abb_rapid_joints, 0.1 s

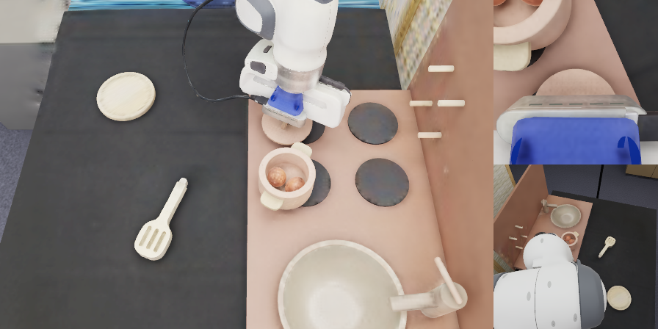R joints 21 22 -3 -138 -21 166 111, 481 165 74, 14 -7 -99, -46 -89 0, 7. Camera 944 103 758, -46 -2 -89, -1 100 -2
MoveAbsJ [21.0,22.3,-3.0,-138.0,-21.5,165.5,110.7], vmax, fine, tool0;
g_MoveTo 7.4;

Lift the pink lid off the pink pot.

MoveAbsJ [22.9,23.3,-4.9,-137.4,-23.3,166.2,112.5], vmax, fine, tool0;
g_MoveTo 0.0;
